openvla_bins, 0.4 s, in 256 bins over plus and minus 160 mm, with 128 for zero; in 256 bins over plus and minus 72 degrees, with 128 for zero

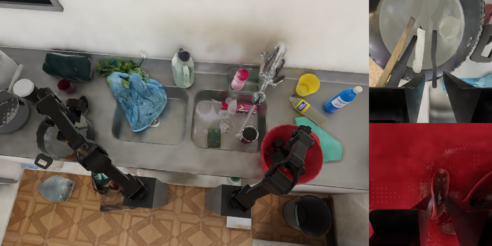R 482 198 1065, 15 60 79, -29 -73 62, 19. L -486 10 1003, -8 32 95, 10 -94 32, 30. Camera 1240, -1 -33 -94

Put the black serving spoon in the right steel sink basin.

127 123 120 128 128 128 101 128 128 128 128 128 128 89
